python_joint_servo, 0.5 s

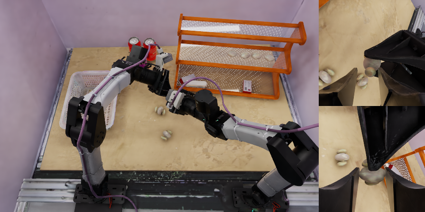R joints 42 91 48 27 -7 -37, 350 17 164, 62 73 -28, 73 -40 55, 42. L joints -20 110 92 -39 51 6, 364 36 178, 6 -85 -53, -69 -42 59, 36. Camera -158 29 963, 51 5 -86, 3 -100 -4
right.servo_j([0.736, 1.595, 0.842, 0.474, -0.121, -0.651])
right.gripper.move(0.042)
left.servo_j([-0.346, 1.914, 1.613, -0.688, 0.885, 0.109])
left.gripper.move(0.036)

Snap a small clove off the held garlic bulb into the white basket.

right.servo_j([0.737, 1.597, 0.842, 0.465, -0.127, -0.654])
right.gripper.move(0.000)
left.servo_j([-0.348, 1.913, 1.598, -0.685, 0.913, 0.111])
